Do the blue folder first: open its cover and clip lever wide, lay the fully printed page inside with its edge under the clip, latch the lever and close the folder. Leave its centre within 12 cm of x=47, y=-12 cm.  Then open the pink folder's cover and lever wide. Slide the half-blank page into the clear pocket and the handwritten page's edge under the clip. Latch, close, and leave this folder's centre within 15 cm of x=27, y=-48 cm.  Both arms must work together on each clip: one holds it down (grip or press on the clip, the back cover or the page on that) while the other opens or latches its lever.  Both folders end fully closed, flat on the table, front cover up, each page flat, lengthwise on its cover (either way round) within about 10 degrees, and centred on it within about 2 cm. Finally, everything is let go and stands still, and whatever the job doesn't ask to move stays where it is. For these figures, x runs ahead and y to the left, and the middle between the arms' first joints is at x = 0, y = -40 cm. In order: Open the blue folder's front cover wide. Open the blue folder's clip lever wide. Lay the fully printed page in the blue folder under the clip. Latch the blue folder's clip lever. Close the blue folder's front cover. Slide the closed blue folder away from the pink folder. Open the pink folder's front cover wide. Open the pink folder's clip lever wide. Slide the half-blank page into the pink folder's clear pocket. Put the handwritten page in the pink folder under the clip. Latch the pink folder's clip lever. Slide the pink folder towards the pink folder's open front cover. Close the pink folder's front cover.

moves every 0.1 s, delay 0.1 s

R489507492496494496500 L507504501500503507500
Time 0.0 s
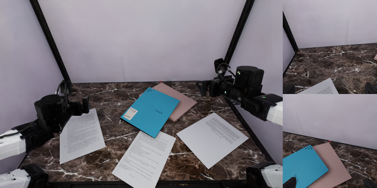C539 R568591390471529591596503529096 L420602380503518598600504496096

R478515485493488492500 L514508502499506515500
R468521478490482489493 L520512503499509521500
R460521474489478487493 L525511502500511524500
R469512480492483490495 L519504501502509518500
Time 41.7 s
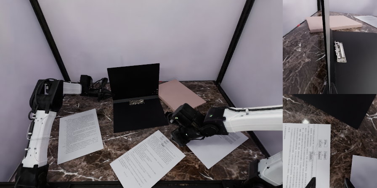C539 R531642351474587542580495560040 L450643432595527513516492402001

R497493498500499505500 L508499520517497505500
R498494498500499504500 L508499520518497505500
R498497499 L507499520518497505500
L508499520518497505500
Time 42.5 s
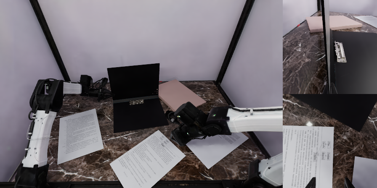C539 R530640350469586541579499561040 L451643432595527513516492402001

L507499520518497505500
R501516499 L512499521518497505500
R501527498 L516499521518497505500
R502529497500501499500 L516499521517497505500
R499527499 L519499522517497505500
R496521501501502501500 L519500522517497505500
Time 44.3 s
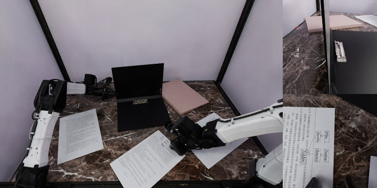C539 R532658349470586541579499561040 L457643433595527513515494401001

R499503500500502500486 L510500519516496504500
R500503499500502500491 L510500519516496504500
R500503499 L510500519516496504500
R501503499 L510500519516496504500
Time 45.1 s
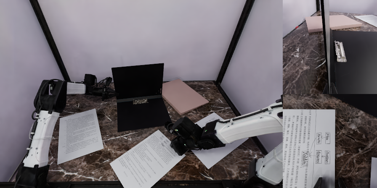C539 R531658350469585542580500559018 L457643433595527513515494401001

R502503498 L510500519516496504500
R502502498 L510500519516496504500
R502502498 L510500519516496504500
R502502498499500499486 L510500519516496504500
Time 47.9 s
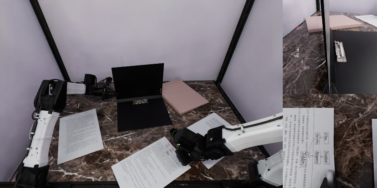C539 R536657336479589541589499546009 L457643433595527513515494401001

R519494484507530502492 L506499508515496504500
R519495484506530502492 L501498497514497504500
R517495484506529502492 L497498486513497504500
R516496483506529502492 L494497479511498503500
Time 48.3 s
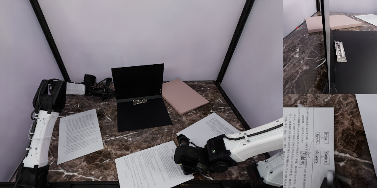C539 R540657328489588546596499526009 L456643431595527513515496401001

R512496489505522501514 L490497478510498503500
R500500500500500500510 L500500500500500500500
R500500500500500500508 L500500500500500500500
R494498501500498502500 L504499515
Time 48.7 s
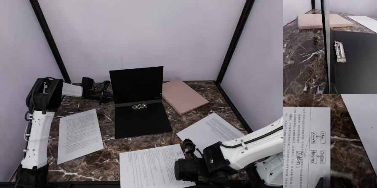C539 R543658323497588548599496513019 L455644423596527509513485402001

R496498500 L505499519508499501500
R495498502502500503500 L504499519512498502500
R495498502502500503500 L504499519512498502500
R495498502502500503500 L504498518514498502500
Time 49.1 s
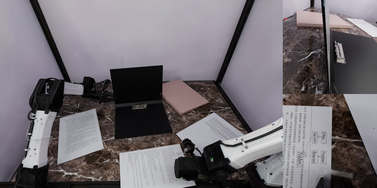C539 R543658323497588547599496514018 L455644424596527506512477403001

R495498502502500503500 L504498518515498502500
R496498501502500502500 L504498518515498502500
R497498501 L504498517515498502500
R497497501 L503497515516498503500
R497496501 L503496514517498503500
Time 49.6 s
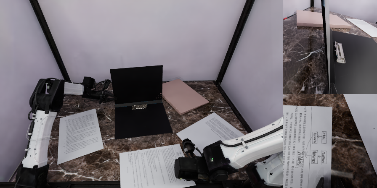C539 R543658323497588547599496514018 L455644424596527506512477404001

R497495502502501502518 L502495511518498504500
R497494502502501502518 L502494509519498504500
R496481501501501502512 L501494507520498504500
R493468500500500503500 L500493506521498504500
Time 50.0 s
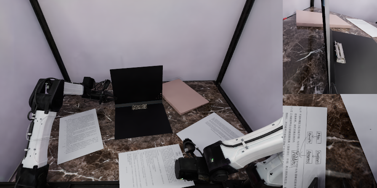C539 R544658323498588548599494514035 L455644423596527506512477403001

R491458506499500504500 L499492505522497504500
R486451513498500505500 L497492505522496504500
R484459526493499505492 L495492505522496505500
R484469537490498504492 L494492507522495505500
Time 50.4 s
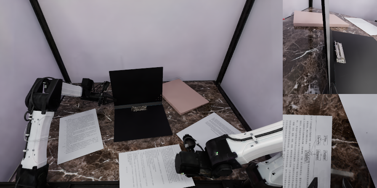C539 R542649324495589545599498514034 L454644419596527507512480403001

R486478535490496503495 L494492509521495505500
R481480535490492506493 L493492509521495505500
R475480535491490507493 L493492510521494505500
R472480541490490509495 L492492509521494505500
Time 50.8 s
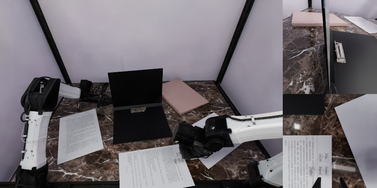C539 R540645334494593535599502512023 L454644416596527508513484402001

R469479546493490511493 L492492508520494504500
R467479546494488513493 L492492509520494504500
R467478547496488515500 L491492509520494504500
R472480535499490512500 L492492511518494504500
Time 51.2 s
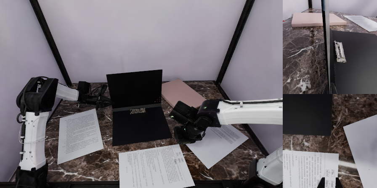C539 R536643346487596524598510516015 L452643413596528511514488402001

R472480537501490513495 L492493511518494504500
R472480540502490514495 L492494511517494504500
R470479550501491516500 L491494509517494504500
R476480544503494514500 L492494511516494504500
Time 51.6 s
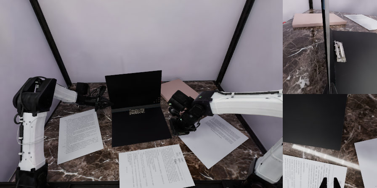C539 R531641355477596517596519522010 L451643411595527513516491402001

R475480544505492515500 L492496511516494504500
R473480543506491516500 L492497510516494504500
R469479552507490518500 L491498509515494504500
R475480547508493515500 L491498510514494504500
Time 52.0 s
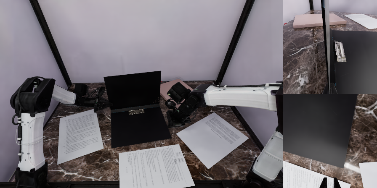C539 R526640365467593514592528526009 L450643409595527514517494402001

R475481546510492516490 L493498512513495504500
R474481544511491517490 L494498513513495504500
R473481549512491518500 L494498513512495504500
R477481546511493516500 L494498513512495504500
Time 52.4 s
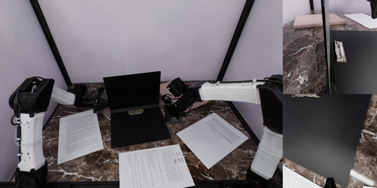C539 R522641374457589514587537532000 L450643409595527515517495402001

R480481542512494515500 L494498513512495504500
R480480536513494514500 L494498513512495504500
R481480535513494513500 L494498513512495504500
R483481534513495512500 L494498513512495504500
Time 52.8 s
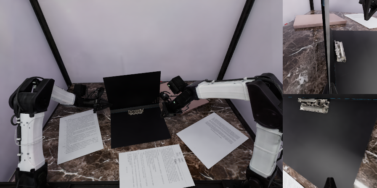C539 R519642381449585515582543537000 L450643409595527515517495402001

R485481532512496511500 L494498513512495504500
R486480531512497511500 L494498513512495504500
R487479530512497510500 L494498513512495504500
R488480530511497510500 L494498513512495504500
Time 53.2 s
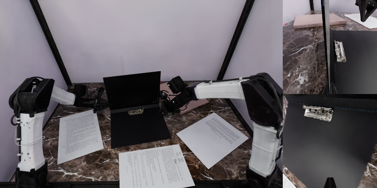C539 R517643385444581516579546541000 L450643409595527515517495402001

R489481529511497509500 L494498513512495504500
R490480526510498508500 L494498514512495504500
R491479524510498508500 L494498514512495504500
R491477522509499507500 L494498513512495504500
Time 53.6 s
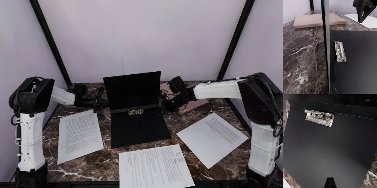C539 R516644387442580517577547543000 L450643409595527515517495402001

R492478521509499507500 L494498513512495504500
R493479520508499506500 L494498514512495504500
R493479520508499506500 L494498514512495504500
R494481518507500505500 L494498514512495504500
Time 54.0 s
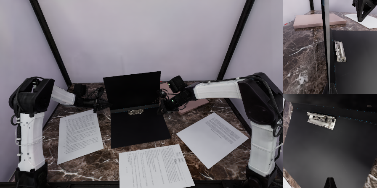C539 R515642389440578519576548545000 L450643409595527515517495402001

R496488512505500503500 L494498513512495504500
R498496504 L494498513512495504500
L494498513512495504500
L494498513512495504500
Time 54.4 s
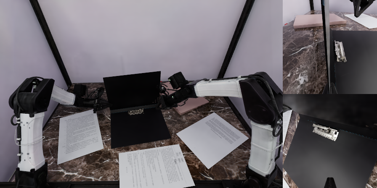C539 R513638393437574523574548548000 L450643409595527515517495402001

L494498513512495504500
L494498513512495504500
L494498514512495504500
L494498513512495504500
L494498513512495504500
L494498513512495504500
L494498513512495504500
L494498513512495504500
L494498513512495504500
R498503499 L491496514512495504500
R497506499 L489494514512495504500
R497506499 L488494514512495504500
R498503500 L487493514513495505500
R498500501 L486491515513495505500
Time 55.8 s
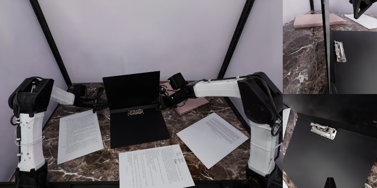C539 R513640393438575522574548547000 L449643409595527515517494402001

R498499501 L488491516514495505500
R498499501 L487490517514496504500
R498499501 L486490518515496504500
R498499501 L488490518516496505500
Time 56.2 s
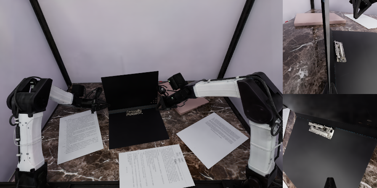C539 R513640393438575522574548547000 L447643408595527515518492402001

L491490519517496505500
L493490519517496505500
L494490520517496505500
L494490520517496505500
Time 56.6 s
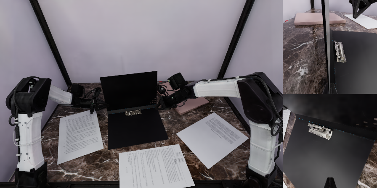C539 R513639393437574523574548548000 L445643408595527515518491402001

L494490520517496505500
L494490520517496505500
L494490520517496505500
L494490520517496505500
R500513498 L494490520517496505500
R499525496 L494490520517496505500
R499538494 L494490520517496505500
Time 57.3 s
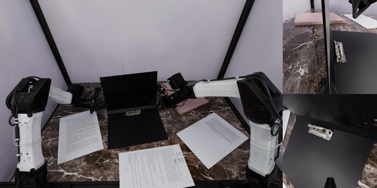C539 R513640394437574524574548548000 L445643408595527515518491402001

R499547492 L494490520517496505500
R499542494 L494490520517496505500
R499533497 L494490520517496505500
R499524499 L494490520517496505500
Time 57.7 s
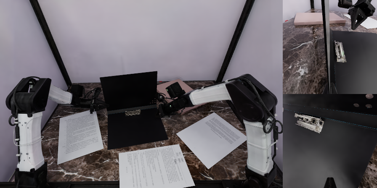C539 R512653391438576522575547547000 L445643408595527514518491402001

R501520499 L494490520517496505500
R503521496 L497491518515495505514
R506524493 L500492517512495504509
R509528490 L503492515510495504513
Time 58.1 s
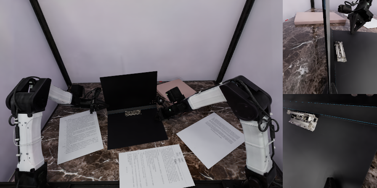C539 R512658391437574524574548548000 L445645408594530515519489402007

R513536486 L507485515511497501500
R514536485495500497500 L508479517512498499512
R515536484493500495500 L511476517512499498509
R516536483491501493500 L512472520510497495511
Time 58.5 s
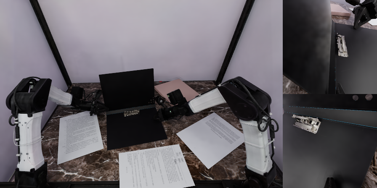C539 R510658392432568529570549552000 L444649407592535517525481405020

R518536482490501492500 L513469522508496493506
R519536481489501491500 L513464527505493490508
R519536481489501491500 L512460532505492488505
R519536481489501491500 L511456536504490486508
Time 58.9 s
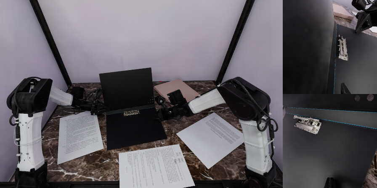C539 R510658393431566529569549553000 L445649408592534518530466411031

R519536481489501491500 L510452538505490485505
R518535481489501491500 L510449539506489485508
R519535481489501491500 L509446540507489486505
R519535481489501491500 L509446541508487487510
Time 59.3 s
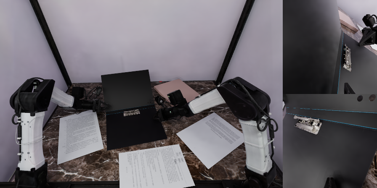C539 R510658393431566529569549553000 L445649413592531524538445426040

R519535481489501491500 L509445541508486488507
R519535481488501490500 L508445542510485489510
R519535481488501490500 L507445540512486490506
R519535481488501490500 L507444539516488492500
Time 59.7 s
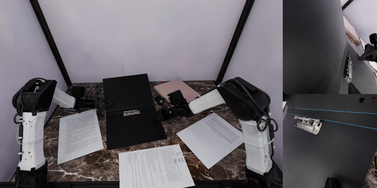C539 R510658393431566530569549553000 L445649418590531531544429445052

R518535482489501491500 L506444534521492494500
R518534482489501491500 L507443534523493494507
R518534482489501491500 L507442534523493494507
R519535481488501490500 L507443535522493494505
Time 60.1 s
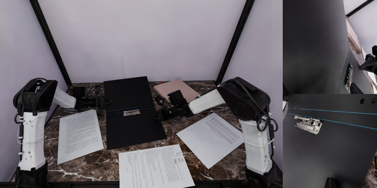C539 R510658393431565530569549553000 L445649421587532537546422458058

R519536481488501490500 L507444535521492495500
R519535481488501490500 L507444533523494495500
R519535482488501490500 L508444530525496496500
R519534482488501490500 L508444527528498497500
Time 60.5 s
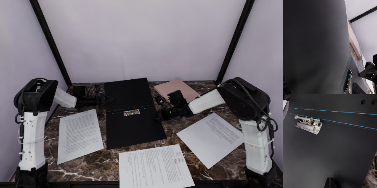C539 R510658393430565530569549554000 L444649424585534541548418468060

R518534482489501491500 L508443526529499498500
R518534482489501491500 L509443525530500498500
R519534482488501490500 L509443525530500498500
R519535481488501490500 L508444523530501498500
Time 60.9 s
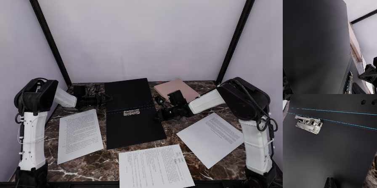C539 R510658393430565530569549554000 L445649425584534542549418469060

R519534481488501490500 L507447520528501497500
R519534481488501490500 L504453516526501497500
R518534481488501490500 L502458513523501498500
R518534480488501490500 L502462511520501498500
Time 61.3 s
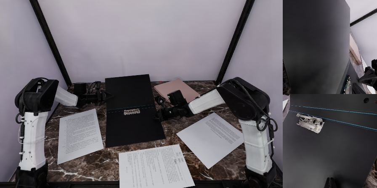C539 R510658393430565530569549554000 L446645428584530545548421463060

R518534480488501490500 L501466509518501498500
R518534481488501490500 L501470508516501498500
R519534481488501490500 L501474506514501499500
R519534481488501490500 L501481504511501499500
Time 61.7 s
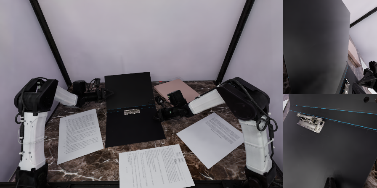C539 R510658393430565530569549554000 L446640430585525547547424456060

R519534480488501490500 L500489502507500499500
R518534480488501490500 L500494501505500500500
R518534480488501490500
R518534480488501490500 L500503499
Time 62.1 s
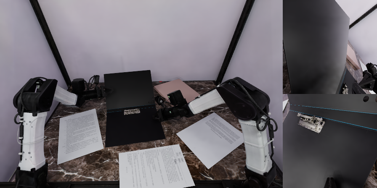C539 R510658393430565530569549554000 L447635431585520549546427449060

R519534481488501490500 L500504499
R519534481488501490500 L500505498
R519534481488501490500 L500505498
R518534480488501490500 L500505498
R518534480488501490500 L500505499
R518534480488501490500 L500504499
R519534480488501490500 L500504499
R519534480488501490500 L500504499
R519534481488501490500 L500504499
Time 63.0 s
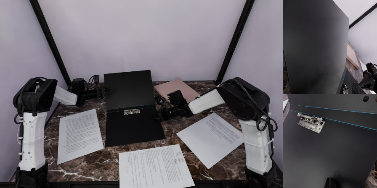C539 R510658393430565530569549554000 L447635431585520549547428448060

R519534480488501490500 L500504499
R518534480488501490500 L500504499
R518534480488501490500 L500504499
R518534480488501490500 L497507503491497497500
R519534481488501490500 L495511506485494494500
R519534480488501490500 L493514511479490491508
R519534481488501490500 L491516515475488489508
R518534480488501490500 L490519518473487489510
R519534480488501490500 L489522520472486488505
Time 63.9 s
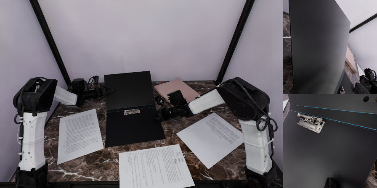C539 R510658393430565530569549554000 L446636433583522551545419462069

R518534480488501490500 L488525521471486489507
R519534481488501490500 L488529521471486490500
R519534480488501490500 L488532519469486493506
R519534481488501490500 L488534517469487495500
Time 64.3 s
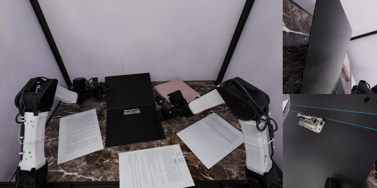C539 R510658393430565530569549554000 L444638437580527554540410486077

R518534480488501490500 L484534512470489496500
R518534480488501490500 L481534507472492496500
R518534480488501490500 L475530500476494497500
R519534481488501490500 L472526494479496497500
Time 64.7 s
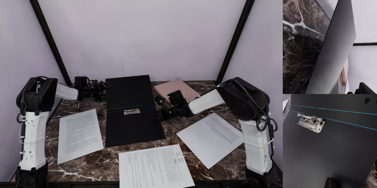C539 R510658393430565530569549554000 L443642439576537553538408508079

R519534481488501490500 L469519489483497497500
R519534481488501490500 L470508487487498497500
R518534480488501490500 L479492484491499497500
R519534480488501490500 L487479481494500497500
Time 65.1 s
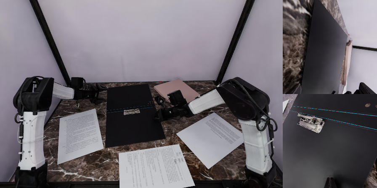C539 R509657393430565530568549554000 L435646436575544550537410524080

R519534480488501490500 L494471478498502498500
R519534481488501490500 L497470477499503498500
R518534480488501490500 L502483468498505498500
R518534480488501490500 L505496460497506498500
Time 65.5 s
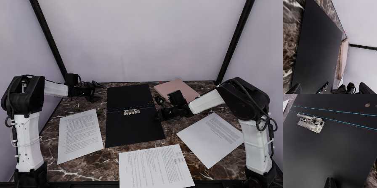C539 R509657393430565530568549554000 L433636431575543549536410524080

R519534480488501490500 L506504460497507499500
R519534480488501490500 L509506459498507499500
R519534480488501490500 L511502462499508498500
R518534480488501490500 L512501463500508498500
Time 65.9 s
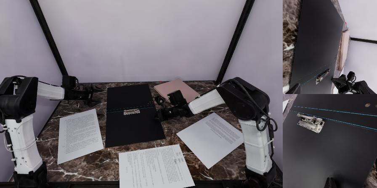C539 R509657393430565530568549554000 L435636419578545544537411525080

R519534480488501490500 L509498477501506498500
R519534480488501490500 L507499481502505498500
R519534480488501490500 L506500484502505498500
R519534480488501490500 L505502482501505498500
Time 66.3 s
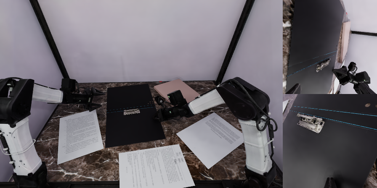C539 R509657393430565530568549554000 L437636410580544540538410523080

R518534480488501490500 L505500485501505498500
R518534480488501490500 L505499488502504498500
R518534480488501490500 L505500489501504498500
R519534480488501490500 L504501489501504499500
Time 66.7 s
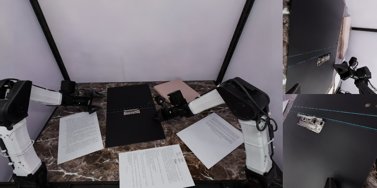C539 R509657393430565530568549554000 L438636406581544538538410522080

R519534480488501490500 L504501490501504499500
R519534480488501490500 L503501490501503498500
R519534480488501490500 L503502491500503498500
R519534480488501490500 L502502494499502498500
